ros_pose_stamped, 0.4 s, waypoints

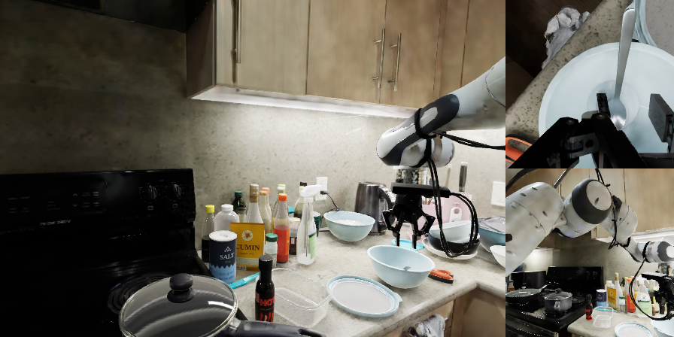R 627 -288 142, -11 11 -99, 73 68 0, 39. Camera 169 468 436, 88 -46 -11, -46 -89 2
pose: {position: {x: 0.6269, y: -0.2877, z: 0.1422}, orientation: {x: -0.398, y: -0.914, z: -0.031, w: 0.074}}
gripper: {position: 0.0386}

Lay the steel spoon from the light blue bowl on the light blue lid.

pose: {position: {x: 0.6211, y: -0.2753, z: 0.0627}, orientation: {x: -0.403, y: -0.911, z: -0.038, w: 0.079}}
gripper: {position: 0.0383}
